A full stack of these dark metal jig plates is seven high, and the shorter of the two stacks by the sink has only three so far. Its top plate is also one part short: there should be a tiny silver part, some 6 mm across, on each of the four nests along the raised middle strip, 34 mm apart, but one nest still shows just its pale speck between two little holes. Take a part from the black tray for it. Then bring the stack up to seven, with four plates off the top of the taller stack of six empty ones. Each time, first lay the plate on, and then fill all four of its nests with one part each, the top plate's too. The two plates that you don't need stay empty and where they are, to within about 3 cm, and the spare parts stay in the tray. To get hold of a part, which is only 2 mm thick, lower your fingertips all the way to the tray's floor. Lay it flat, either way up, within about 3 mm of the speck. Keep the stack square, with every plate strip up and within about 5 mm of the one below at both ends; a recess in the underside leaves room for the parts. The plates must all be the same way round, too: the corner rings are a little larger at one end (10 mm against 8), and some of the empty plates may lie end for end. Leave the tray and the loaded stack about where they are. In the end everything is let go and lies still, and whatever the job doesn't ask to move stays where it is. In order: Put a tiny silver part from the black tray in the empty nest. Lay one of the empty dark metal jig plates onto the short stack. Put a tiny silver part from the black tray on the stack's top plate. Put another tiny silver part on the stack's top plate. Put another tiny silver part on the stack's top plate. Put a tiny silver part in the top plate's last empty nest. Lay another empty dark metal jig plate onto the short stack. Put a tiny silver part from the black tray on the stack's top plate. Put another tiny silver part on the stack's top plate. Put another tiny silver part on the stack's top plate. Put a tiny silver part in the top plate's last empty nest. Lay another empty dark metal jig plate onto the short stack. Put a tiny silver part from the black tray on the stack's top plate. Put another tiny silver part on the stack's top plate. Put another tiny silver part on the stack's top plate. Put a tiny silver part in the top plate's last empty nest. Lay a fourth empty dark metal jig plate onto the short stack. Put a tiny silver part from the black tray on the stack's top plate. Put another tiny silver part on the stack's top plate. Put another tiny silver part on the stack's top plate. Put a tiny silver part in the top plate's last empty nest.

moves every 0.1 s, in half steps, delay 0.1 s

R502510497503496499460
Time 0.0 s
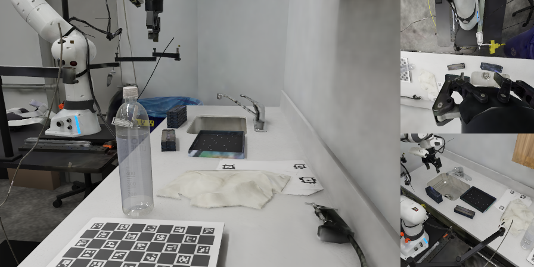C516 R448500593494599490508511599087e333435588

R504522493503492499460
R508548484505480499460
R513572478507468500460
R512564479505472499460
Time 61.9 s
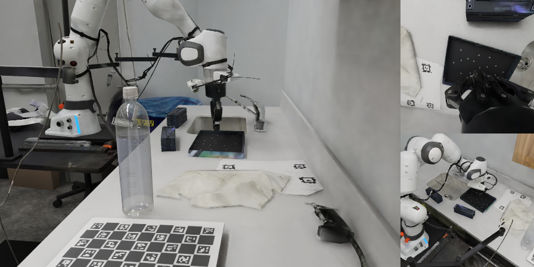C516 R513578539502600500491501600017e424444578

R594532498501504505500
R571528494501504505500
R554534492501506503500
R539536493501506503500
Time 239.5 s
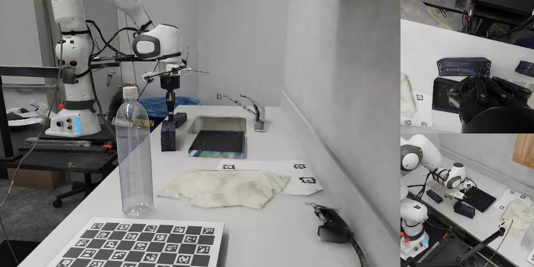C516 R467572557498600500493500600004e386426576

R489494514
R489494514
R490494513
R490494513
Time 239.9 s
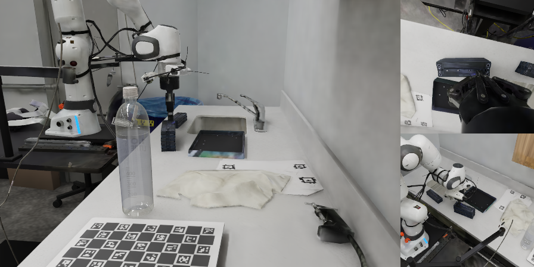C516 R467573558499600500493500600004e386426576

R492494514
R492494514
R491492511
R493492508
R495490504
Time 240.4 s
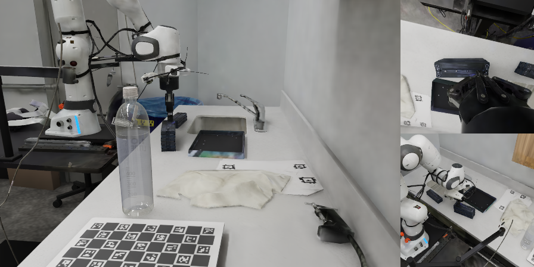C516 R466574559499600500493500600004e386426576

R497490501
R497494498
R497498498
R498502499
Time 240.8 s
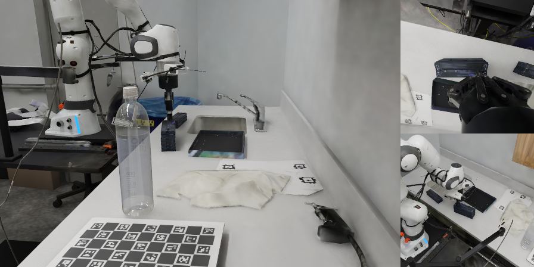C516 R466572559500600500493500600004e384426576

R500506500
R500506500
R501508498
R501508498
R503508499
R504508498
R504508498
R504510498
R504510498
R504508498
R504508498
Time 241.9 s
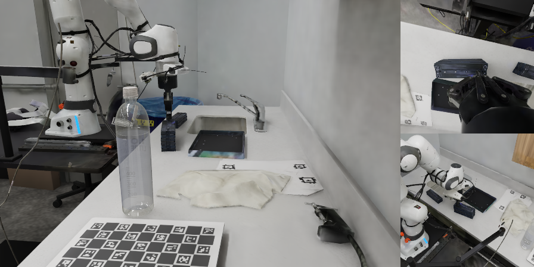C516 R465573560500600500493500600004e383426576

R504506498
R504504498
R504502500
R504498500
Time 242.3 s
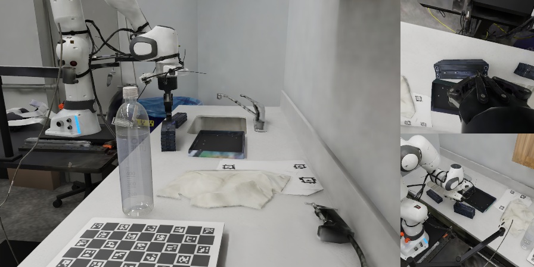C516 R465574559500600500493500600004e385426576

R504498500
R504496500
hold
hold
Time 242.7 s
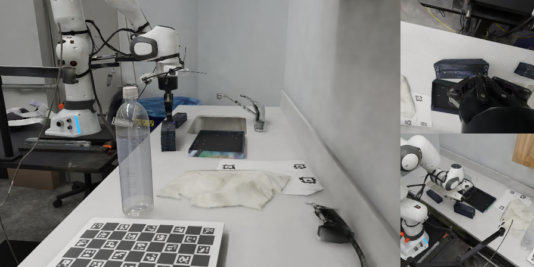C516 R466574559500600500494500600004e385426576

hold
hold
hold
R497500501500498500514
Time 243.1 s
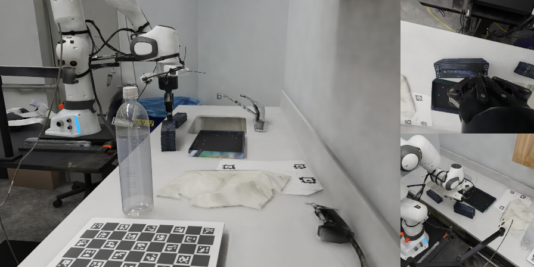C516 R466573559500600500494500600004e385426576

R497500501500500500513
R497500501500500500512
hold
hold
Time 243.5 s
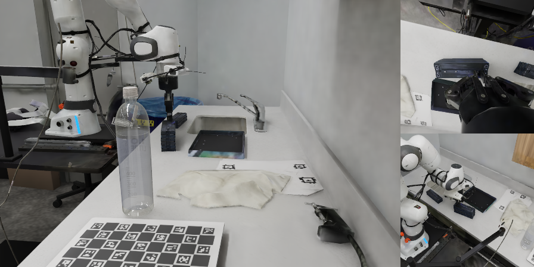C516 R466573559500600500493500600018e385426576

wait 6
R497490501
R497478501
R525464494
R549450488
R575462480
R592482476
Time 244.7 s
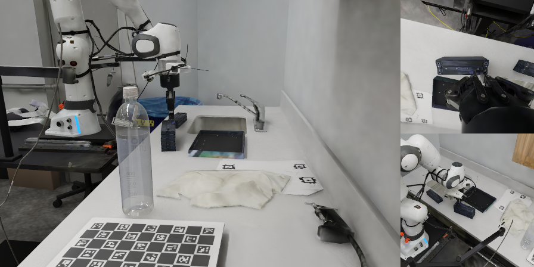C516 R469570558501600500493500600017e385426576

R594506475
R597530474
R600546474499498506500
R602552475497498505500
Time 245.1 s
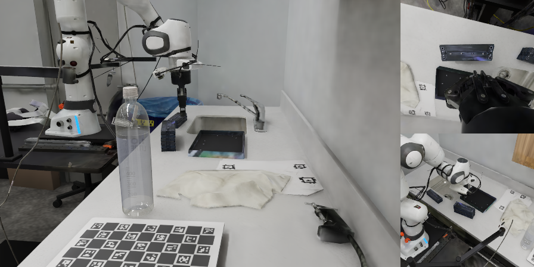C516 R481569555502600501494499600017e393428577

R598562473497498505500
R593568474
R584570473
R564556475
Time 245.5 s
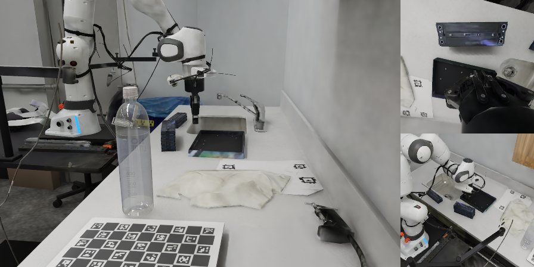C516 R493576553500600501494499600017e408433580

R549554476
R537548480
R533544485
R528540484
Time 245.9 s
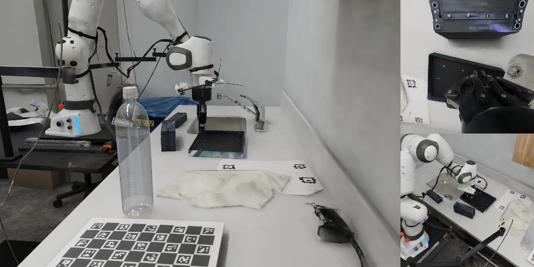C516 R498584552498600500494500600017e418439581

R524530487
R522526487
R521522489
R518518490
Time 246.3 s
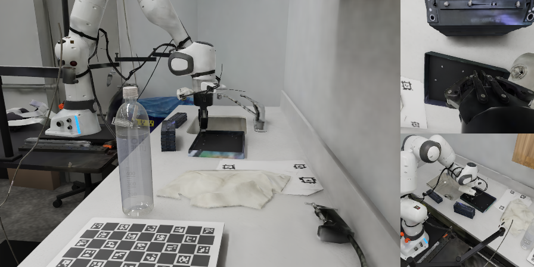C516 R499588551498600500493500600017e421442581

R518516490
R518512490
R518510490
R516508489
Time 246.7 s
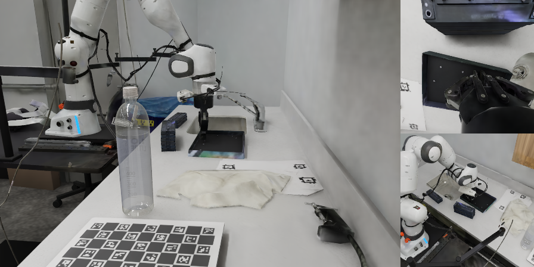C516 R499590552498600500493500600017e423443581

R516508489
R516508489
R516508489
R516508489
